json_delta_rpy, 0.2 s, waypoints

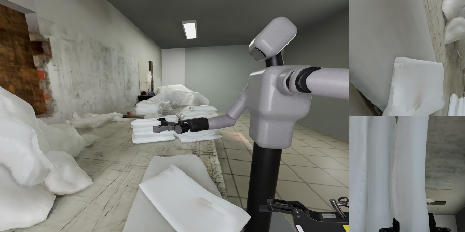R 665 -239 154, 78 -62 -3, 3 -2 100, 34. L 179 499 124, 77 -38 -52, 46 -23 86, 69. Camera 350 794 426, 18 -96 -20, -98 -18 0

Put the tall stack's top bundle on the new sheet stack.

{"right": {"position": {"x": 0.5, "y": -0.2, "z": 24.5}, "rotation": {"roll": -0.8, "pitch": -1.0, "yaw": 0.3}, "grip": 0.28}, "left": {"position": {"x": -0.1, "y": 0.1, "z": 0.3}, "rotation": {"roll": -0.1, "pitch": -0.1, "yaw": -0.2}, "grip": 1.00}}
